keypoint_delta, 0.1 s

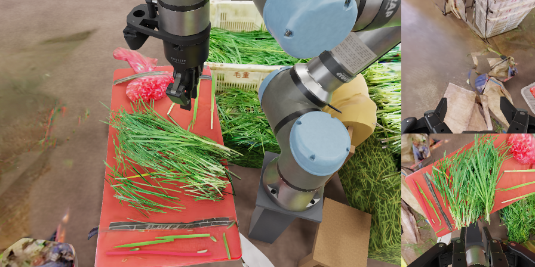R -22 436 378, 0 100 0, 34 0 94, 29. L -322 266 -338, -47 87 14, 29 1 96, 87. Camera 1120, 0 83 56, 100 -1 0

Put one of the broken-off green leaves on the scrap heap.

R497539464505501503495501495
